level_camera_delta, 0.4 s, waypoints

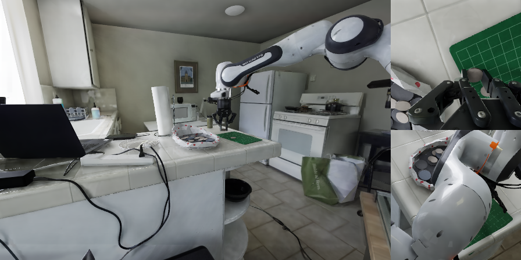R 155 190 902, 1 100 -1, 100 -1 9, 29. Camera 237, 0 21 98, 100 2 0

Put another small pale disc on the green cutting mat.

R510520505501500500490
